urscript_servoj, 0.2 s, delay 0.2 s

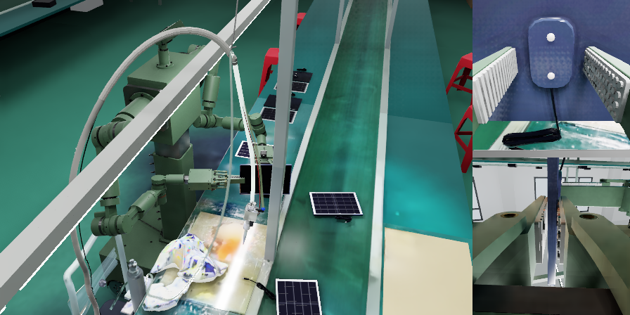R joints 111 -60 -9 111 -77 -75 102, 386 -146 161, 94 34 0, -34 94 0, 7. L joints -89 -115 113 -95 -56 53 73, 474 -95 157, 34 -94 0, -94 -34 0, 59. Camera 865 -1539 1277, -28 78 -56, 94 34 0
servoj([1.9379, -1.0442, -0.1549, 1.9386, -1.3360, -1.3093, 1.7762]) # right
rq_move(233) # right
servoj([-1.5512, -2.0012, 1.9681, -1.6645, -0.9766, 0.9172, 1.2808]) # left
rq_move(80) # left

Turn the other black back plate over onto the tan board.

servoj([1.9369, -1.0433, -0.1556, 1.9475, -1.3292, -1.3109, 1.7436]) # right
rq_move(255) # right
servoj([-1.5159, -1.9510, 1.9452, -1.7502, -1.0084, 0.9665, 1.2658]) # left
rq_move(0) # left
